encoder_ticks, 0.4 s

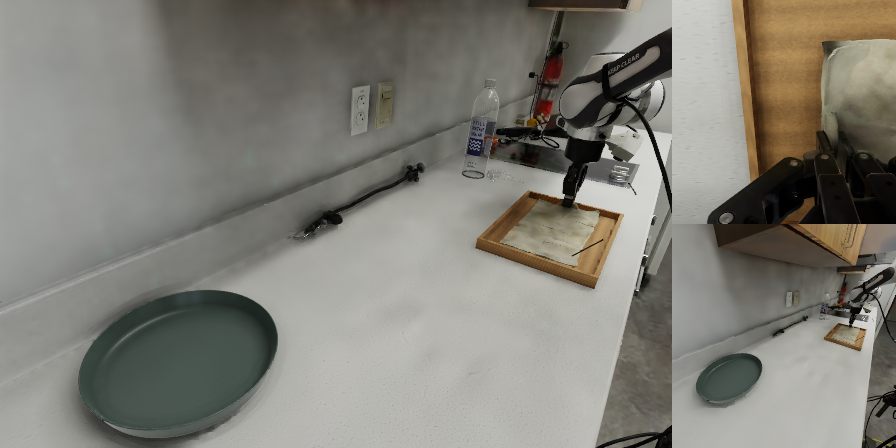R joints -42 49 -6 -76 2 129 -45, 515 -549 46, -1 -7 -100, 1 100 -7, 9. Camera 383 552 440, 55 -70 -45, -78 -63 3
1574,2611,1981,1178,2068,3515,1532,9

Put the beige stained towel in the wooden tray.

1553,2657,1989,1250,2074,3491,1501,0
